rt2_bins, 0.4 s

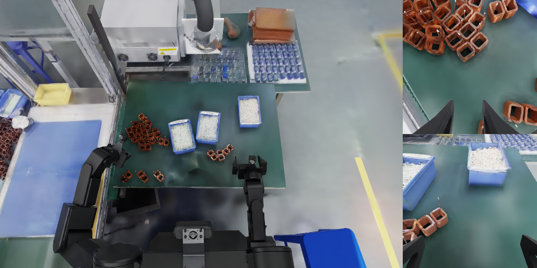R 439 -227 91, 92 1 -39, 2 -100 3, 99. L 462 314 102, 42 -31 -86, -58 -81 1, 29. Camera 29 -21 1175, 44 0 -90, -1 -100 0

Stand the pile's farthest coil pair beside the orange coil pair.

0 128 128 128 128 128 128 2 201 121 134 135 139 182 203
